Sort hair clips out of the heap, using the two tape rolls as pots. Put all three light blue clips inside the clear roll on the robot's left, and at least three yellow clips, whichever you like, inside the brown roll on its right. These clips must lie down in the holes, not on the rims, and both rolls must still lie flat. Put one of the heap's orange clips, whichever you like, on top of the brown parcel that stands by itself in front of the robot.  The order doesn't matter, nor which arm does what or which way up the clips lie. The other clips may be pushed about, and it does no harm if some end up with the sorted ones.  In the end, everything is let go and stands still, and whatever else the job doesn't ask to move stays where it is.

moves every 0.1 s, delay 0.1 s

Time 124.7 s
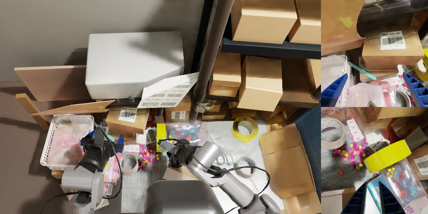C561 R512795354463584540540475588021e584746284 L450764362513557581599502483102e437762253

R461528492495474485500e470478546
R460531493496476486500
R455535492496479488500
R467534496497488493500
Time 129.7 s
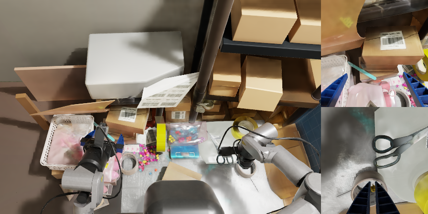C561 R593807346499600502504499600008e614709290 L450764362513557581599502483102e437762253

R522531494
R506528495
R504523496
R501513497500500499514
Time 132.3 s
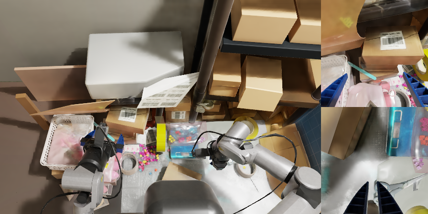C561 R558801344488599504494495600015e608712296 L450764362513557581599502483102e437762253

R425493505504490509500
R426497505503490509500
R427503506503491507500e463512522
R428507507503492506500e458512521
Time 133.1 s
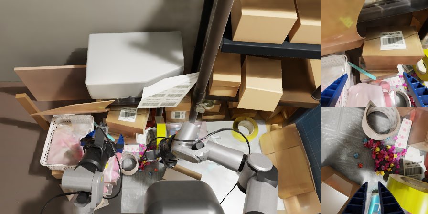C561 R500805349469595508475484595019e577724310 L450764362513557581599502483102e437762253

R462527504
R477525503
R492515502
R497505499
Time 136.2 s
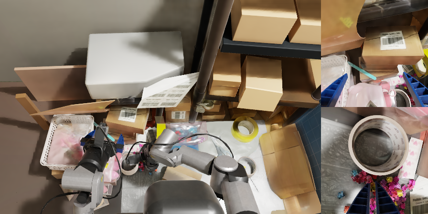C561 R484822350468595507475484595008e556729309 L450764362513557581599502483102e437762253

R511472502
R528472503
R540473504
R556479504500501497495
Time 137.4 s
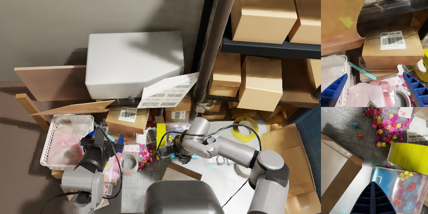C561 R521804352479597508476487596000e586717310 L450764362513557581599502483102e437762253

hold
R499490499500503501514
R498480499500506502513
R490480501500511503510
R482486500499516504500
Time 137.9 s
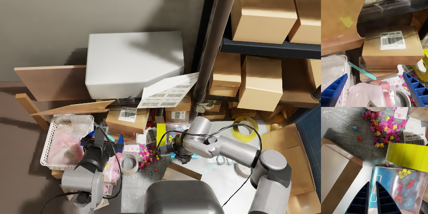C561 R520799352478597509484488598012e587716310 L450764362513557581599502483102e437762253

R476496498498521505500
R474502497498526506500
R476509495498527506500e491510499
R479511496498526507500e491512498
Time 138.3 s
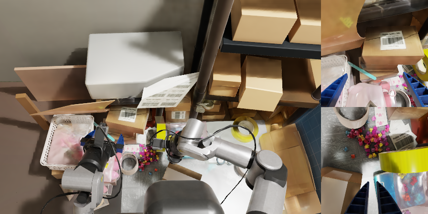C561 R511798352475596515520490597013e584719310 L450764362513557581599502483102e437762253

R483514496498526506500
R483515495497527506500
R480515495497526507506
R481515496498527507506
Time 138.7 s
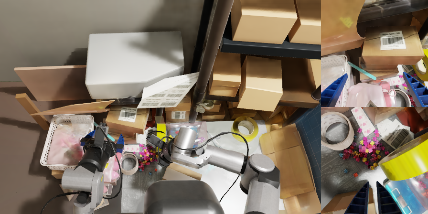C561 R504803351474594523558496582014e580725308 L450764362513557581599502483102e437762253

R479518497498527506506
R477521497497527506500
R481525500497520505500
R486528502498513503500
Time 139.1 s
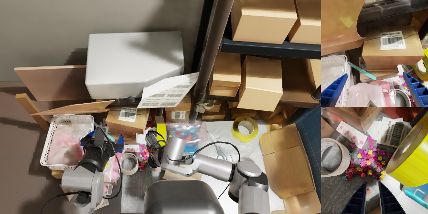C561 R497809351476592530583504556021e573733305 L450764362513557581599502483102e437762253

R494517503499507501500
R497507498
hold
hold
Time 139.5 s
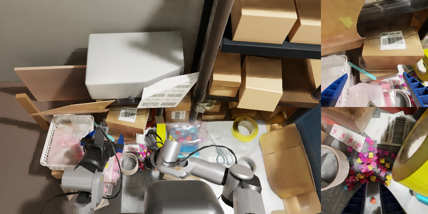C561 R493816352477592531589507546021e567736303 L450764362513557581599502483102e437762253

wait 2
R499506502
R497511506
R498515505
R499515503
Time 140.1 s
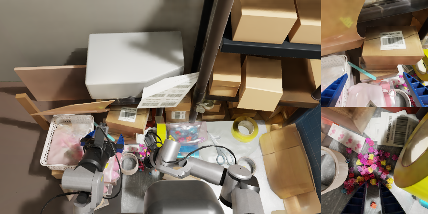C561 R492819353477592531589507546021e565737303 L450764362513557581599502483102e437762253

R500513501
R501511499
R500506499
R500503499
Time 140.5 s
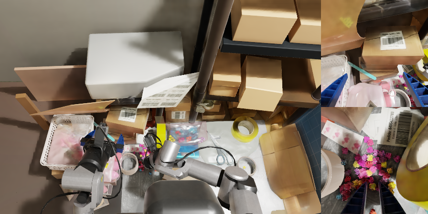C561 R492823354477592531589507546021e563738302 L450764362513557581599502483102e437762253

R500501500500500500479
R500500500500500500479
R500500500500500500491
R500500500500500500493
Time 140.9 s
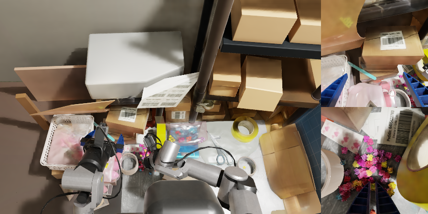C561 R492824354477592531589507546008e564738302 L450764362513557581599502483102e437762253

R500500500500500500493
R500500500500500500493
R501491498
R502482496
R509473497500501500493
R516468498500502500493
R532467501500504499493
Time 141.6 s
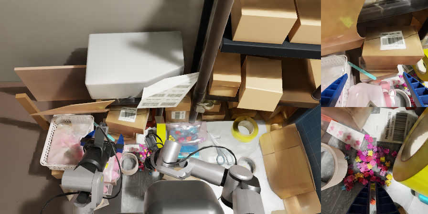C561 R494818351477592531589507545008e567737303 L450764362513557581599502483102e437762253

R546469501499506499493
R561474501498508498493
R567478501497510497493
R570483501497511497493
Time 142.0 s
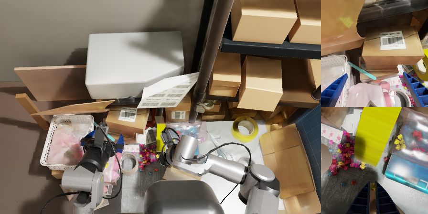C561 R514805351483594530593506536008e584731302 L450764362513557581599502483102e437762253

R570485501498512497493
R573490499497512496493
R572493498497511497493
R572497497498509497493
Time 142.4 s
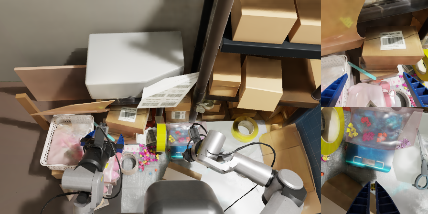C561 R539800351491596528597503523008e599725297 L450764362513557581599502483102e437762253

R572501495498508497493
R572505493499506498493
R573508492499504499493
R573514490
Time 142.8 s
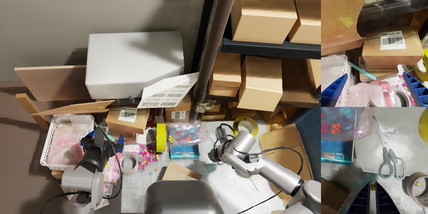C561 R571801349496596526599501513008e615715285 L450764362513557581599502483102e437762253

R572517491
R563523491
R555526493
R533529496
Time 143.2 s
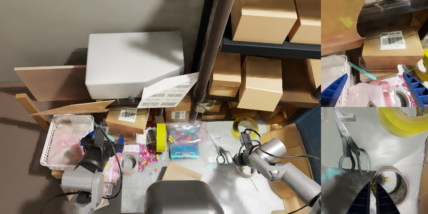C561 R595808347497597526599500512008e621710276 L450764362513557581599502483102e437762253

R519530499
R504526501
R502521501e492518500
R500510502501500500514e495512499
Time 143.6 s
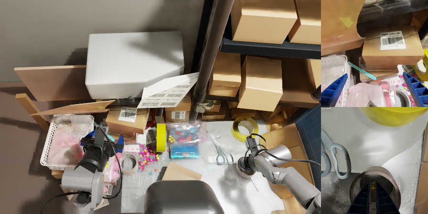C561 R604820346497597525599500511008e620715275 L450764362513557581599502483102e437762253

R499503501500500501506
hold
R500499502
R500498502
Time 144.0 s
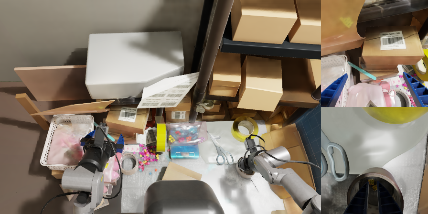C561 R604822346497597525599500512014e618718275 L450764362513557581599502483102e437762253

R500498502
hold
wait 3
R500489499
R499478497
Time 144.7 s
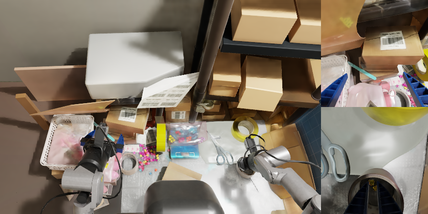C561 R604821347497597525599501512014e619717275 L450764362513557581599502483102e437762253

R488472498501498500500
R476472497501497500500
R457472501502495499500
R443471504503493499500
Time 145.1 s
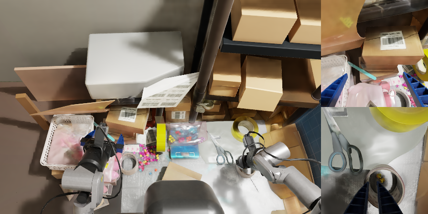C561 R597810346497596526599500513014e621712274 L450764362513557581599502483102e437762253

R430473508505489500500
R428478509505488500500
R426482510505488500500e478524525
R425484512505488500500e472525529
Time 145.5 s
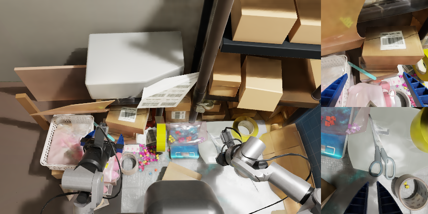C561 R575801348495595531597497524014e618714279 L450764362513557581599502483102e437762253

R422490510504489501500
R423494510504489500500
R423502505503491500500
R424508502503494500500
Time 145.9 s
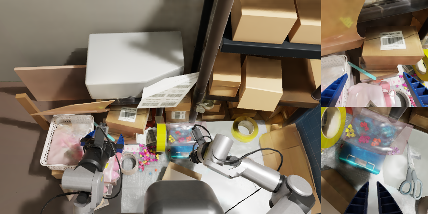C561 R542796353491593536592494539014e602725293 L450764362513557581599502483102e437762253

R426518496501496500504e447516527
R428525494e444514522
R440530496
R449533496
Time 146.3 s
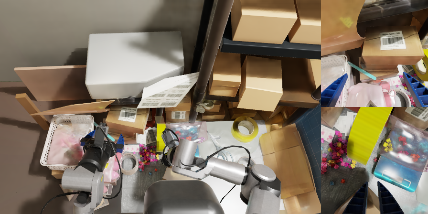C561 R513804352489592538590493543017e581732302 L450764362513557581599502483102e437762253

R470532500
R483529504
R496517504
R498506500
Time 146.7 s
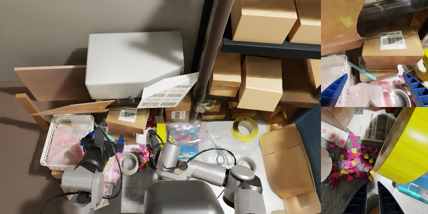C561 R502815353489592537590493543017e568737303 L450764362513557581599502483102e437762253

hold
hold
hold
hold
hold
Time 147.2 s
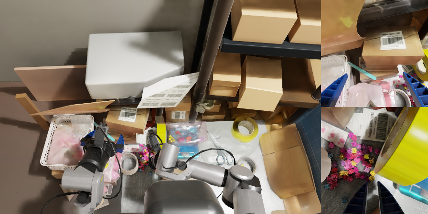C561 R501816353489592537590493543017e567737303 L450764362513557581599502483102e437762253

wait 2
R499505503
R497510507
R498514506
R499514503
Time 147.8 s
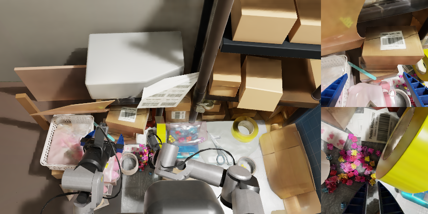C561 R500819355489592538590493543017e566737302 L450764362513557581599502483102e437762253

R501513500
R501511498
R501507498
R501504499
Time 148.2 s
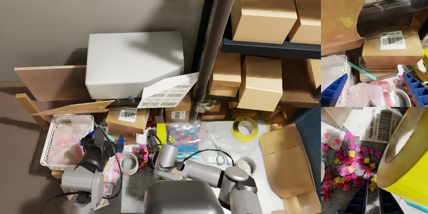C561 R500823355489592538590493543017e564738302 L450764362513557581599502483102e437762253

R501502499500500500483
R500501499500500500483
R500501499500500500493
R500500499500500500493
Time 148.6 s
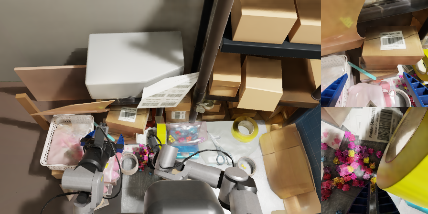C561 R500824355489592538590493544008e564739301 L450764362513557581599502483102e437762253

R500500499500500500493
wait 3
R500491500
R500482500
R504473501
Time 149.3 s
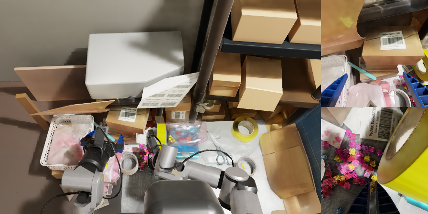C561 R500822354489592537590493544008e565738302 L450764362513557581599502483102e437762253

R510469500
R526468497
R539467495
R554472492498498498493
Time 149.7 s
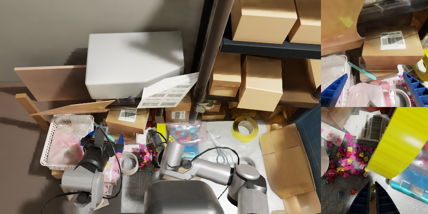C561 R505812353489592538590493544008e572735303 L450764362513557581599502483102e437762253

R560475490496495496493
R566479491495494493493
R567482492493493492493
R568487493492491490493e538459497
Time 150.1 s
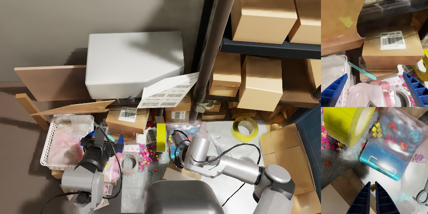C561 R532801348493595530585490552008e594725300 L450764362513557581599502483102e437762253

R570491496491490489493e532457498
R570500500491489488493
R570508503491490488493
R568512499490490489493
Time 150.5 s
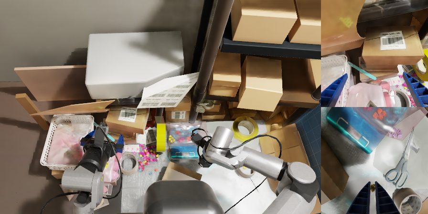C561 R560800346505599516573486567008e606712299 L450764362513557581599502483102e437762253

R568512498490491489493
R569513497491492490493e507487498
R568514495492493490493e506489497
R562517495494494492493
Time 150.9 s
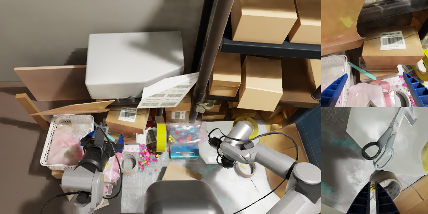C561 R588806344518598504559486579008e609708297 L450764362513557581599502483102e437762253

R550521495496496495493
R534526495497499497493
R520529497498499498493
R506525499
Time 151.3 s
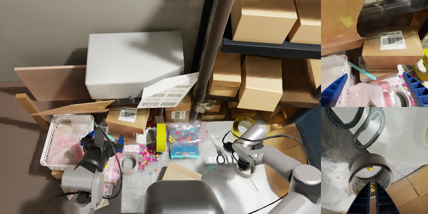C561 R606815343525597500554486583008e610710296 L450764362513557581599502483102e437762253

R504519498
R501510500500500500514
R500504500500500499506
hold
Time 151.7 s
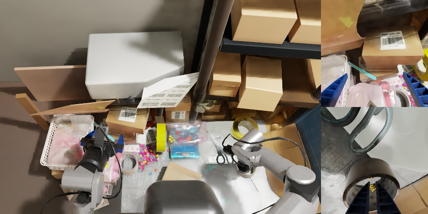C561 R608821343526597499553486583013e607714296 L450764362513557581599502483102e437762253

hold
hold
hold
hold
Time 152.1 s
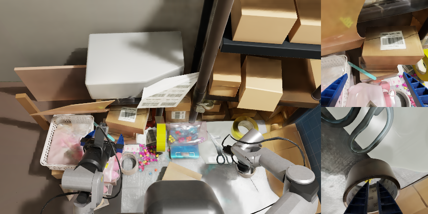C561 R608822343526596499553486584014e607714296 L450764362513557581599502483102e437762253

hold
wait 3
R499491500 L514506497499501500477
R498482499 L528512495498502501477
R503470499 L544526498494506502464e498499507
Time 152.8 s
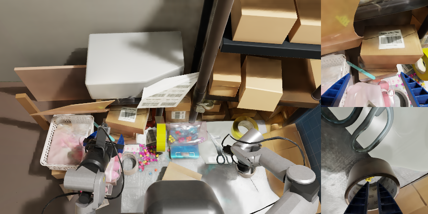C561 R607820342527596499553486584014e608712296 L453766361513558580598503482087e438762253

R507463498 L550536503490510503475e490497521
R517460497501500500511 L547546501486516506464
R522460494501500500511 L543552498482518507475
R524467493500500500512 L535556492480518508473e486490539
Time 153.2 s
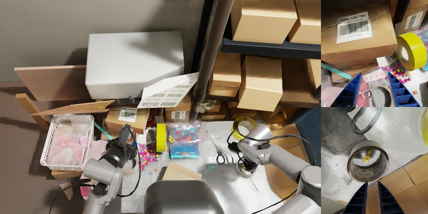C561 R610807341526596499553487584018e613704293 L470779361521569570595503469048e438761259

R521474494500500500507 L532554488481519508484e484486541
R512486497 L527555480481519508492
R504495500 L528553475482518507500
L528541469486514506500
